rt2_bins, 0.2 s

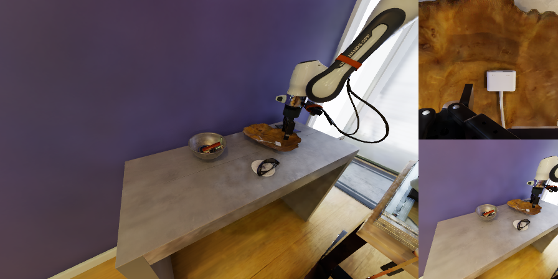R 481 111 82, -2 0 -100, -65 76 1, 87. Camera 144 772 458, 73 -42 -54, -51 -86 -1

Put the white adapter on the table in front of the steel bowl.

0 129 129 123 128 128 128 0
